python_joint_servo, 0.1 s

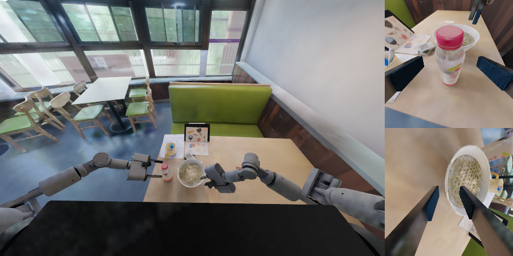R joints -61 69 33 -106 40 70 -77, 328 -81 136, 22 50 -84, 61 60 52, 36. L joints -100 -54 133 -96 -90 44 73, 395 209 152, 15 -85 -50, -99 -17 -1, 94. Torso joints 311. Base. Camera 57 1 843, 73 0 -68, 1 -100 1
right.servo_j([-1.058, 1.203, 0.569, -1.843, 0.694, 1.219, -1.346])
right.gripper.move(0.036)
left.servo_j([-1.737, -0.942, 2.315, -1.683, -1.566, 0.759, 1.265])
left.gripper.move(0.094)
torso.move(0.311)
base.move(0.000, 0.000, 0.000)

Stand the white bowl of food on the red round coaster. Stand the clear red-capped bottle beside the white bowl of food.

right.servo_j([-1.040, 1.177, 0.579, -1.904, 0.717, 1.261, -1.320])
left.servo_j([-1.717, -0.870, 2.267, -1.733, -1.623, 0.789, 1.276])
